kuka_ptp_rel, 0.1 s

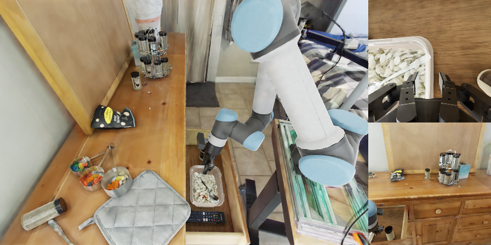R joints -207 -47 145 -190 -69 -38, 407 40 -191, 19 30 -93, 21 -94 -26, 34. Camera 391 513 539, 17 -71 -69, -97 -24 0

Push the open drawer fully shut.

PTP_REL {A1 0.18, A2 -6.79, A3 0.49, A4 6.79, A5 -1.72, A6 -0.15}
GRIP(33.6)
